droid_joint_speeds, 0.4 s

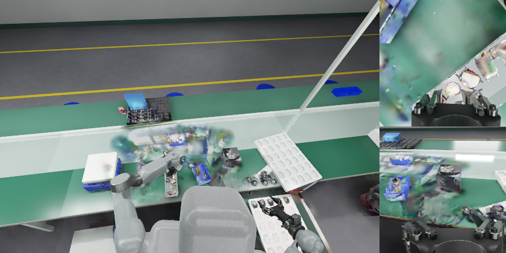R joints 84 -74 -87 116 5 -30 -78, 302 -446 224, 76 32 -57, 37 -93 -2, 89. L joints 2 -61 53 -72 23 13 73, 505 151 18, 1 1 -100, -87 50 0, 40. Camera -41 21 1332, 63 1 -78, 5 -100 2

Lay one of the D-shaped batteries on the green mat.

[0.00, 0.00, 0.00, 0.00, 0.00, 0.00, 0.00, 0.00, -0.06, 0.00, 0.11, 0.01, -0.09, 0.02, -0.06, 0.56]
